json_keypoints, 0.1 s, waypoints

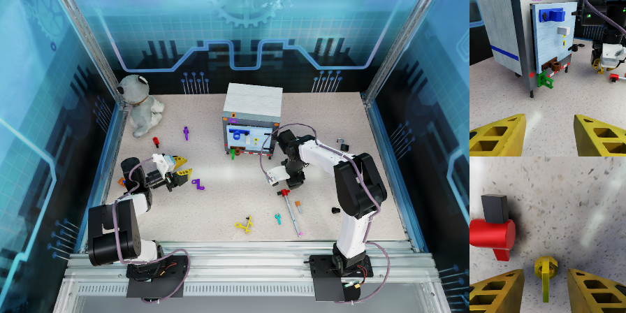R 309 -165 25, 0 0 -100, 95 32 0, 32. L 308 212 149, 51 -85 -14, -85 -52 1, 38. Camera -151 34 984, 51 1 -86, 0 -100 -1
{"right": {"points": [309.2, -165.0, 144.9, 284.4, -173.8, 25.0, 334.0, -157.2, 24.9]}, "left": {"points": [245.8, 313.8, 166.4, 282.7, 197.3, 149.1, 332.4, 227.6, 148.8]}}

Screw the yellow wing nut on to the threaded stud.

{"right": {"points": [308.9, -164.7, 144.9, 299.8, -168.6, 24.9, 318.7, -162.2, 24.9]}, "left": {"points": [245.2, 313.2, 167.1, 283.0, 197.1, 149.1, 332.4, 227.7, 149.1]}}
